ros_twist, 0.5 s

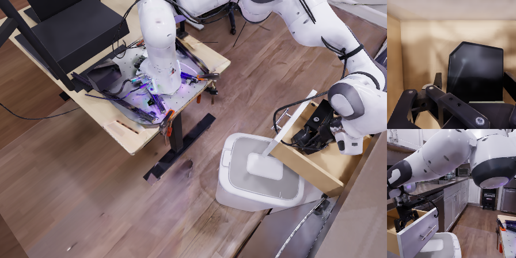R 634 151 -152, -24 -1 -97, 0 100 -1, 87. Camera 516 -398 626, -30 34 -89, 75 66 0

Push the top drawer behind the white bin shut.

twist: {linear: {x: -0.054, y: 0.000, z: 0.243}, angular: {x: 0.00, y: -0.09, z: 0.01}}
gripper: {position: 0.059}
